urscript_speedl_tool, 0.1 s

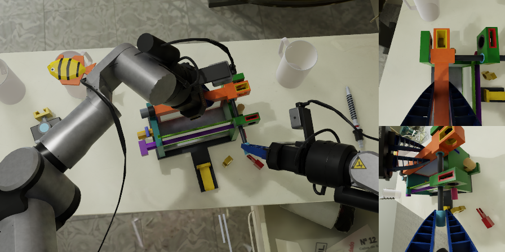R 133 990 237, -72 60 34, 68 72 17, 16. L 41 992 358, 48 87 14, 28 0 -96, 22. Camera 1125, 0 96 28, 100 0 0

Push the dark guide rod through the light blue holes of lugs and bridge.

speedl(in_tool([0.023, 0.000, 0.015, 0.00, 0.00, 0.00]), a=5) # right
rq_move(255) # right
speedl(in_tool([0.000, 0.000, 0.000, 0.00, 0.00, 0.00]), a=5) # left
rq_move(238) # left
